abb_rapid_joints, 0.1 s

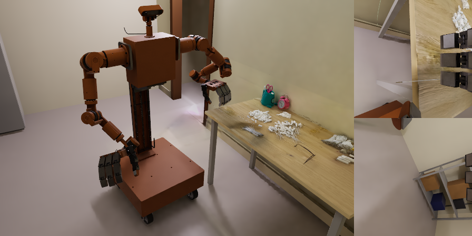R joints 109 -80 -140 -44 -98 93 150, 505 -446 16, 58 15 -80, -16 98 6, 114, tips -129 -30 147, -226 -162 111, -205 -196 107, -176 -221 95. L joints -91 -40 45 88 99 -135 54, 123 522 45, 1 2 -100, 75 66 2, 69, tips -133 54 133, -162 133 127, -138 160 124, -110 184 116. Torso joints 584. Base. Camera 1590 -905 987, -72 51 -47, 58 81 0
T_ROB_R: MoveAbsJ [109.1,-79.6,-139.9,-44.4,-98.0,93.3,150.5], vmax, fine, tool0;
T_ROB_R: g_MoveTo 114.0;
T_ROB_R: Set_thumb [-128.9,-29.8,147.3];
T_ROB_R: Set_index [-226.0,-162.1,111.5];
T_ROB_R: Set_middle [-204.9,-195.6,107.2];
T_ROB_R: Set_ring [-176.4,-221.1,94.9];
T_ROB_L: MoveAbsJ [-90.9,-40.0,45.2,88.3,98.7,-135.3,54.1], vmax, fine, tool0;
T_ROB_L: g_MoveTo 68.7;
T_ROB_L: Set_thumb [-133.5,54.4,133.0];
T_ROB_L: Set_index [-162.3,132.6,127.4];
T_ROB_L: Set_middle [-138.2,160.4,124.2];
T_ROB_L: Set_ring [-110.4,183.8,116.2];
Set_torso [583.8];
Set_base [0.0,0.0,0.0];

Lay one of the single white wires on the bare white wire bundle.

T_ROB_R: Set_index [-225.5,-161.8,111.9];
T_ROB_R: Set_middle [-204.1,-195.2,107.9];
T_ROB_L: MoveAbsJ [-87.1,-46.0,37.1,85.9,98.0,-141.2,60.9], vmax, fine, tool0;
T_ROB_L: g_MoveTo 67.6;
T_ROB_L: Set_thumb [-133.5,55.0,132.6];
T_ROB_L: Set_index [-162.1,132.5,128.1];
T_ROB_L: Set_middle [-138.2,160.5,124.1];
T_ROB_L: Set_ring [-111.2,184.6,116.0];
Set_base [-0.1,0.0,0.0];
